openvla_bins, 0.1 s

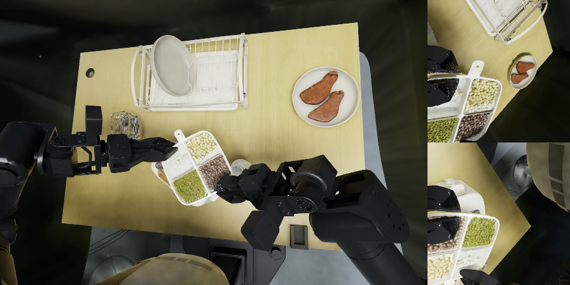R 12 121 567, -61 22 76, -57 -79 -24, 6. L -110 15 615, 87 -8 48, 39 70 -60, 6. Camera 852, -23 -12 -97

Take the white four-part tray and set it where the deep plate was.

128 128 128 128 128 128 0 128 128 128 128 128 128 124
